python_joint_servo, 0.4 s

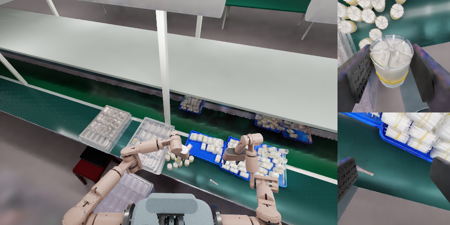R joints -54 65 89 -104 31 139 9, 417 -422 187, -1 -1 -100, -1 -100 1, 82. L joints -158 -114 165 -63 -60 94 -52, 423 -50 259, 4 -12 -99, -50 -86 8, 39. Camera -53 -9 1343, 63 3 -77, 2 -100 -3
right.servo_j([-0.940, 1.128, 1.560, -1.810, 0.540, 2.418, 0.159])
right.gripper.move(0.082)
left.servo_j([-2.759, -1.998, 2.888, -1.099, -1.045, 1.636, -0.909])
left.gripper.move(0.039)

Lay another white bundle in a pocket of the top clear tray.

left.servo_j([-2.757, -1.960, 2.869, -1.065, -1.066, 1.668, -0.866])
left.gripper.move(0.029)
